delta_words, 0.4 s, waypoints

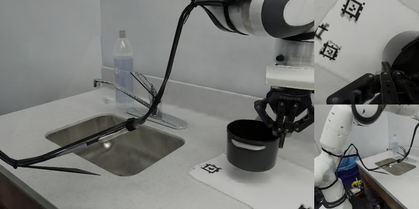R 260 277 549, -4 100 3, -95 -4 30, 3. Camera 530, 0 33 94, 100 0 0

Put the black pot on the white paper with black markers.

R right 33 down 26 near 1 tipnear 1 ccw 6 close 2
